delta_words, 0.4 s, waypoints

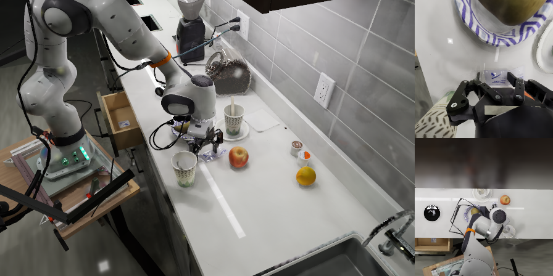R -7 872 829, 3 100 0, 88 -3 47, 78. Camera 876, 0 68 73, 100 0 0

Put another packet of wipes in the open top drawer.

R right 3 up 4 near 1 tipaway 0 close 4
